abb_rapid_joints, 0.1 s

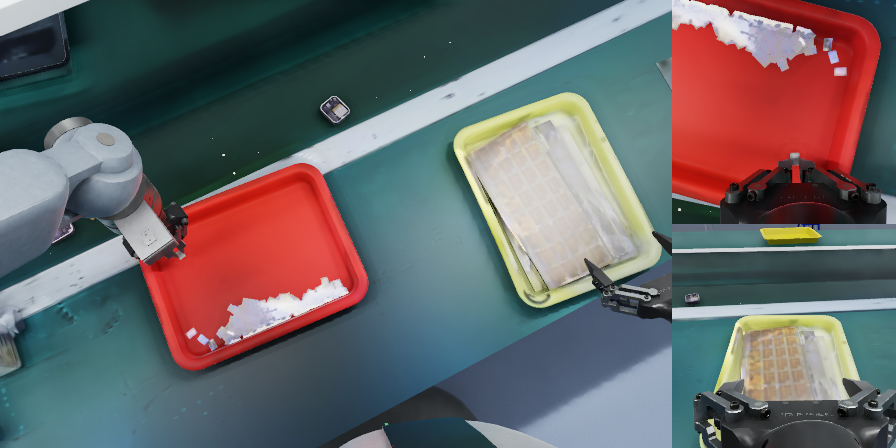R joints -117 71 71 135 27 -28 -30, 305 -341 135, 80 20 -56, 25 -97 1, 103. L joints 123 40 -60 -102 -2 -16 48, 392 286 42, -6 -5 -100, -52 85 -1, 9. Camera 147 70 938, 28 -3 -96, -12 -99 0
T_ROB_R: MoveAbsJ [-117.0,71.0,70.8,134.8,26.6,-27.9,-30.2], vmax, fine, tool0;
T_ROB_R: g_MoveTo 103.2;
T_ROB_L: MoveAbsJ [122.9,40.4,-59.8,-102.5,-2.1,-16.1,47.8], vmax, fine, tool0;
T_ROB_L: g_MoveTo 9.1;

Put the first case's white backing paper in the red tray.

T_ROB_L: MoveAbsJ [123.9,41.0,-60.0,-102.2,-2.2,-15.2,47.5], vmax, fine, tool0;
T_ROB_L: g_MoveTo 5.8;
